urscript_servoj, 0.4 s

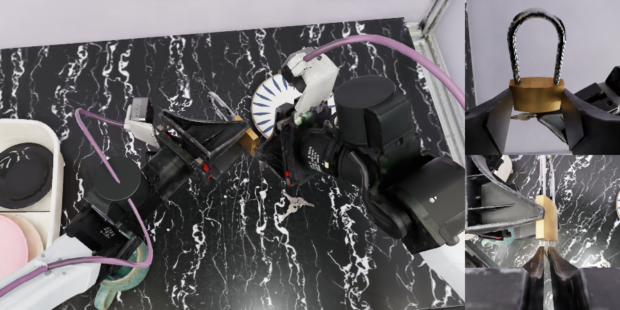R joints 26 74 79 -37 -17 12, 303 -93 313, 60 61 -51, 53 -79 -31, 6. L joints -41 92 53 40 7 -91, 337 -58 297, 67 -74 2, 0 3 100, 57. Camera 55 -33 847, 41 -2 -91, -9 -100 -1
servoj([0.4521, 1.2903, 1.3704, -0.6446, -0.2890, 0.2013]) # right
rq_move(239) # right
servoj([-0.7236, 1.6045, 0.9224, 0.6971, 0.1216, -1.5958]) # left
rq_move(89) # left

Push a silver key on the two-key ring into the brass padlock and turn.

servoj([0.3417, 1.2963, 1.3129, -0.5489, -0.5119, 0.3955]) # right
rq_move(255) # right
servoj([-0.7218, 1.7916, 0.8269, 1.2629, 0.1086, -1.6731]) # left
rq_move(208) # left
